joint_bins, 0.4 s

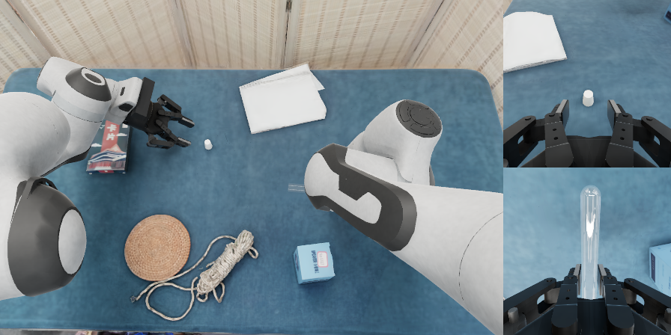R joints -4 12 10 -136 15 148 40, 508 -178 108, 1 17 -98, -100 4 0, 19. L joints 4 46 6 -90 -57 109 90, 656 180 68, -4 -76 -64, -100 5 1, 46. Camera 234 -19 877, 38 3 -92, 5 -100 -1

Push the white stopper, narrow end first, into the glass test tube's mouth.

128 128 128 128 128 128 128 0 122 137 123 128 122 140 132 108
